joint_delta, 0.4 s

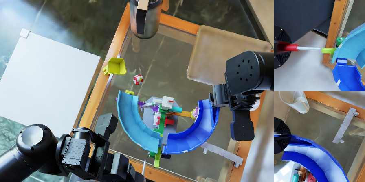R joints -90 -19 143 -78 42 -30 23, 379 -177 182, -2 -3 -100, -38 92 -2, 4. L joints 23 27 -25 -114 122 50 59, 81 -19 237, -21 -68 -70, 37 -72 59, 15. Camera 172 16 1086, 18 6 -98, 31 -95 0

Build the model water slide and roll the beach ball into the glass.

R505511495505492498504496 L500500500500500500500485
